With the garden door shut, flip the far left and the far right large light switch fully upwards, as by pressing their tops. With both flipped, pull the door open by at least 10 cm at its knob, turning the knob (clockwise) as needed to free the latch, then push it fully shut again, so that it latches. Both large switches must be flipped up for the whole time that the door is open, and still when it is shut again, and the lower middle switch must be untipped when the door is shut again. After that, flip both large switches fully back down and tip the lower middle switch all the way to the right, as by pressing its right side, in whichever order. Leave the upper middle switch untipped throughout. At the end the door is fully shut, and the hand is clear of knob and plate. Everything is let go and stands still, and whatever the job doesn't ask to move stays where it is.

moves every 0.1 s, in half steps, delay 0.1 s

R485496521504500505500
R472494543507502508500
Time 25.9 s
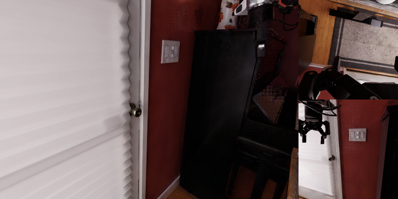C518 R598510400512598484451492413088e657432313

R443488585513504516500
R422480619515506522500
R402476645517508528500
R391474661518506530500
R385474667520506529500
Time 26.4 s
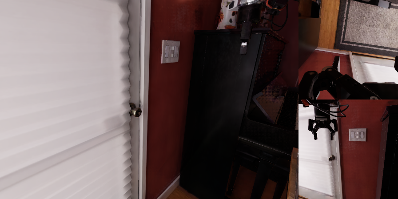C518 R588507416500600495449496414088e652429319

R382474671520506529500
R382474671521506531500
R382474671521504531500
R382476671521504531500
R380476671522504530500
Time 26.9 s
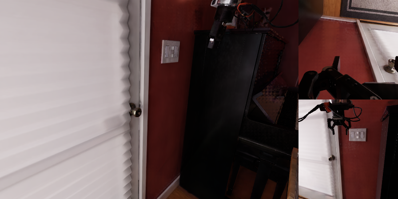C518 R568503445481598510446498416088e640425334

R380478667522504528500
R382478664524504527500
R392482643520504524500
R403486626519502521500
R427488593514502514500
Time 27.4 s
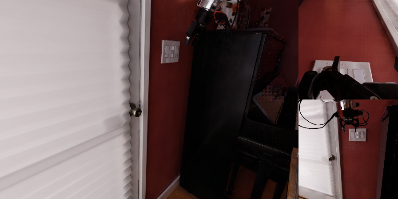C518 R548500471464590524442499418088e625426349

R446490570511500511500
R466490545507500506500
R481488529506498504500
R490488519
R492488514
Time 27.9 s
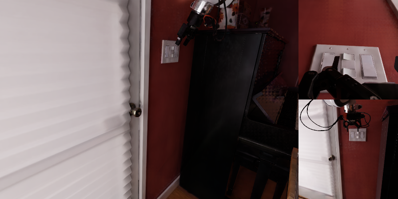C518 R540500480461588528441500419088e617428355

R494490511
R493492509
R495496508
R496498506
R497500503
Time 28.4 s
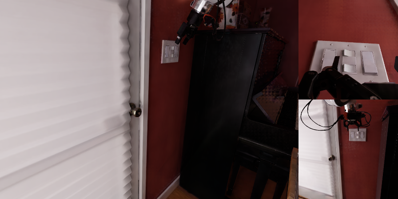C518 R540499481460587529442500419088e617428356

hold
hold
hold
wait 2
R497520525
R493540548496500501500
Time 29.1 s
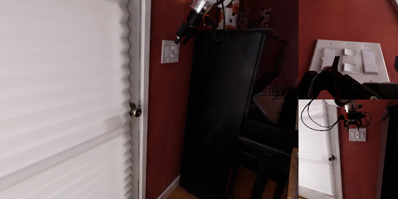C518 R539499482460587529442501418088e615428357

R485548562498498501500
R479550566499496498500
R477536556
R476520544
R480508531
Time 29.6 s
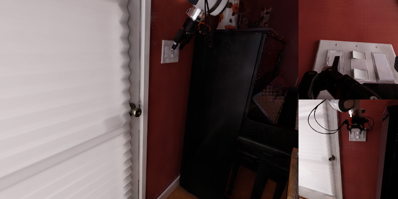C518 R536506490459587528443500418088e609432363

R486500520
R491496514
R494494511
R493494509
R489492511
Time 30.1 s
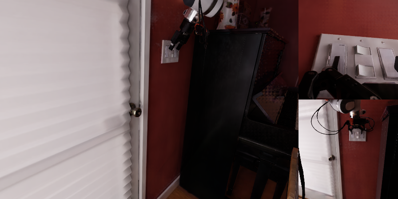C518 R533506493459587529443501418088e606434366

R484490515
R479488519
R488494513499514503500
R496502506499528503500
R496500506501538502500
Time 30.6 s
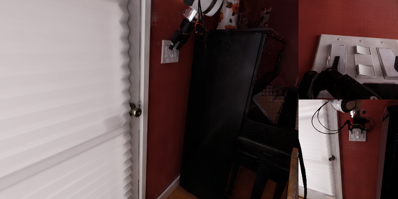C518 R533506493459587528442499418088e605434366

R497498503502542499500
R497496503501532497500
R495494504501522497500
R487490510502516499500
R482488514503512501500
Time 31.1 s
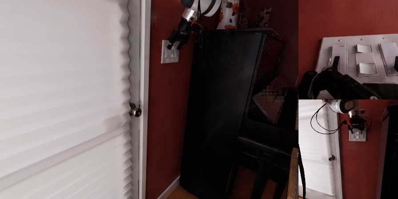C518 R533506494464587533431499428088e605434365

R496494501503504501500
R512502487503496503500
R520502475503494503500
R526502462501492502500
R523502459499494503500
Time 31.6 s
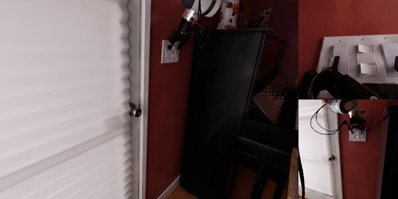C518 R534506494464587534431500427088e605434365

R518498463
R512496470
R509498473
R506500476
R505500481
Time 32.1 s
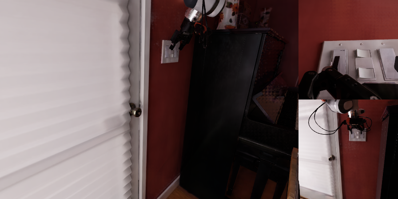C518 R535506491463587533433500426088e607432363

R508498488
R507498495
R506498500
R503500503
R500502504
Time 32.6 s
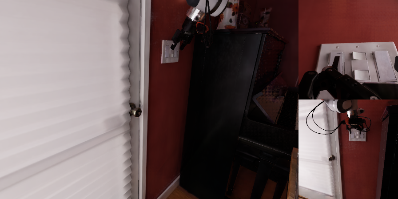C518 R536506488462587532433498426088e610431361

R500502504
R500502504
R500502504
R500502504
R500502504
R500502504
R500502504
R504512481498500501500
R509524458495502504500
R497554415491500510500
R484576375487500516500
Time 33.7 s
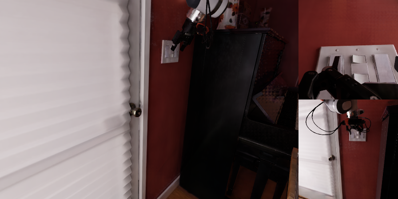C518 R537508487462587532433498426088e610431360

R464594347485500523500
R450602333482500526500
R441610332482500526500
R437612338482500524500
R431614351483500524500
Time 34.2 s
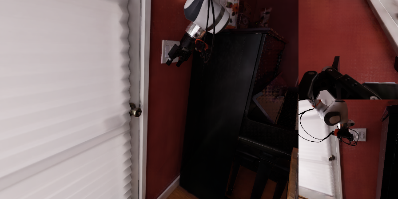C518 R528528463452585524434484426088e612429355

R427614361483500524500
R416620378485502523500
R408626392485502521500
R399630413486502518500
R389630430486502518500
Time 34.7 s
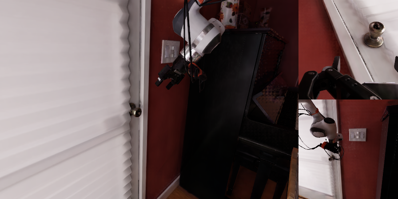C518 R512553434440579513439464429088e602432356

R389614462489502517500
R389598485491502516500
R408570506493502516500
R425546516495502515500
R447520518496502512500
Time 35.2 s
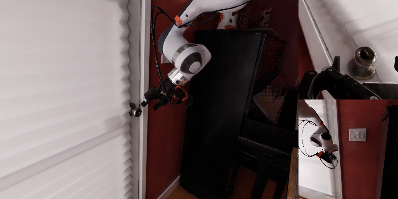C518 R498571427435576508441457432088e588441362

R463502515498502511500
R472490511499502509500
R480486508499502509500
R483488507499502509500
R485490506498502507500
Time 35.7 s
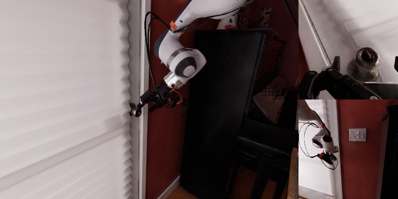C518 R494573429434575508442455432088e585444364

R489492504500500506500
R493496505
R497498503
hold
hold
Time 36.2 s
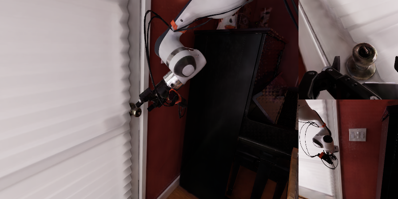C518 R492572429431572508443453432088e585444364

hold
hold
hold
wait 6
R477522502
R457546504
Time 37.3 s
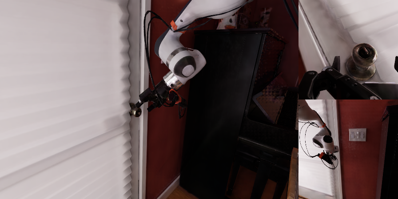C518 R492572429431572508443454432088e584445365

R448554505
R451558506
R467542509499502498460
R482524509499502498460
R493508509502502499460
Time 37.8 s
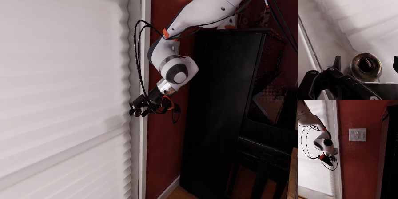C518 R485580429431572507444453432080e578450366

R497498508502502499460
R500496504502502499460
R501498504502502499460
R501496502500502500460
R501498502500502500460
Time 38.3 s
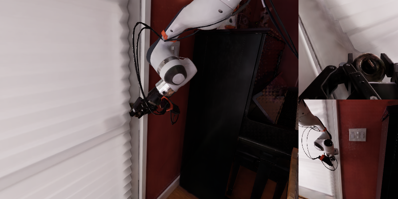C518 R485581430431572507443453432049e577452367

R501498502500502500460
hold
hold
hold
hold
R502492499488502509490
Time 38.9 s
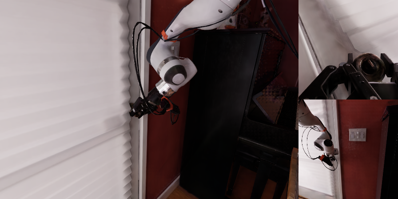C518 R485581430431572508443453432049e577452367

R505488496476502520490
R502486495461502532490
R502486493449500541490
R502484493445500545490
R504484494443500546490
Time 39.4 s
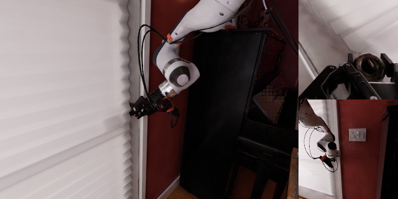C518 R484580429422563498450437440049e580452372

R505486496451500539490
R506488498457500534490
R509490496471500520490
R515492494481502512490
R530494482488504507490
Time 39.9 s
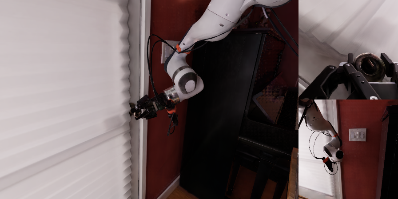C518 R483579428411544485465416457049e583456380

R543494468489506504490
R565494447489508504490
R585494426490510502490
R603494406490510502490
R614494391489510500490
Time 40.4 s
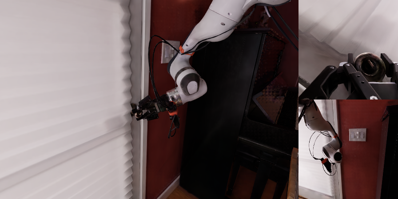C518 R486579426410542490465415459049e584454379

R617494386489510500490
R613494387489510500490
R600494399489508500490
R586494413492506501490
R569494435492504501490
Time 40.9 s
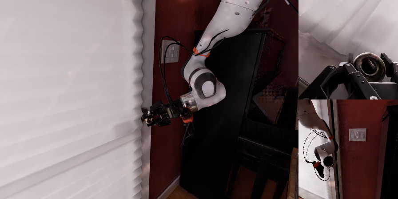C518 R499579412409542495462415463049e590446374

R552494452493504503490
R534494476494502502490
R519494493495500504490
R514494499495500504490
R513494501495500504490
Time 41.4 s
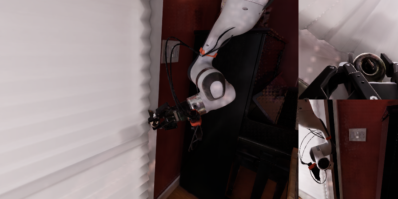C518 R503579406410543496461415464049e592443371

R513494501495500504490
R513494501495500504490
R513494501495500504490
R513494501495500504490
R513494501495500504490
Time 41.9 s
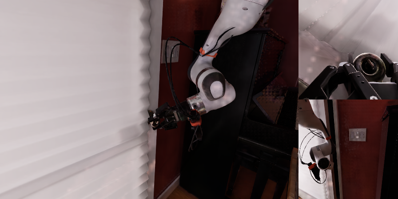C518 R503579406410543496461415464049e592443371

R513494501
R513494501
R513494501
R513494501
R513494501
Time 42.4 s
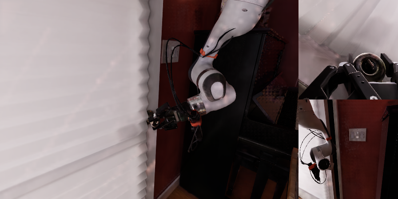C518 R503579406409541495463414466049e592443372

R513494501
R494494524498496501490
R473494547498492501490
R454494569500490500490
R435494592500490500490
R421494606503490501490
R413494613505492502490
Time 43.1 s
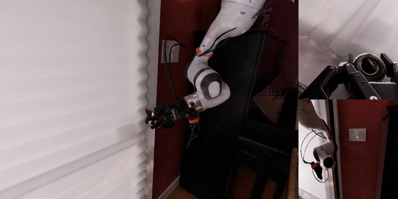C518 R501579409410542488464413465049e590446374

R415494608505494502490
R422494597504494500490
R434496584504496500490
R444496571504496499490
R454496559
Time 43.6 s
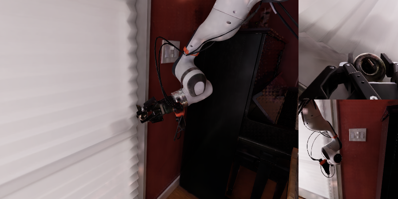C518 R489579421410540484467413463049e586453379

R460496552504498499490
R466496545
R469496542504498499490
R470496539
R472496539
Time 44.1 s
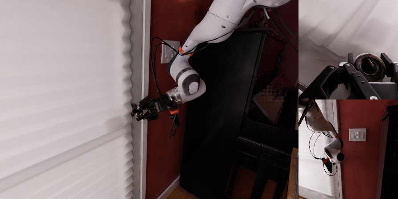C518 R485579426410540482469413462049e584456381

R473496536
R475496535
R475496535504500499490
R476496533
R483496528
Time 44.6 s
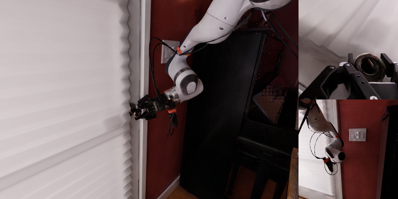C518 R483579428411540481469413462049e583458382

R489496521
R491496521
R491496521
R491496521
R491496521
R491496521
R491496521
R491496521
R491496521
R491496521
R491496521
R491496521
R491496521
R491496521
R491498521513502489490
R490500523524502480490
R492502524539502468490
R494504524551502459490
